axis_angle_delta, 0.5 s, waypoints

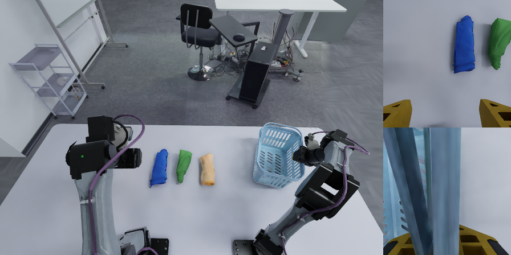R 353 -453 121, 37 18 -91, -28 -92 -29, 10. L 229 266 325, 49 1 -87, 2 -100 -1, 55. Camera -86 40 874, 64 1 -77, 2 -100 0

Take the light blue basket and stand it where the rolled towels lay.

right position: 0.1 0.1 0.1; rotation: 0.76 -0.62 0.18 0.6; gripper: 5.6
left position: 0.0 0.0 0.0; rotation: 0.40 -0.89 0.19 0.1; gripper: 5.5
